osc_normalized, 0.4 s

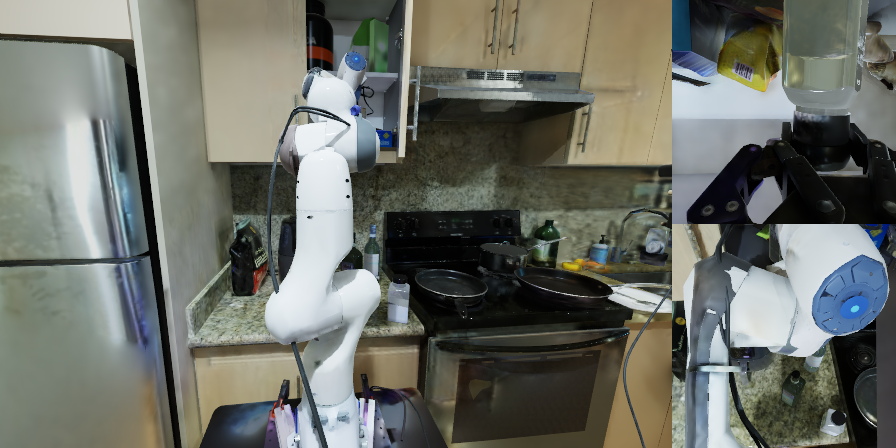R 707 -103 805, 97 5 -23, -5 100 0, 53. Camera -510 38 540, 98 -11 -18, -11 -99 0

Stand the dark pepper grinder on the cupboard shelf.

[0.002, -0.002, -0.017, -0.001, -0.001, 0.009, -0.80]
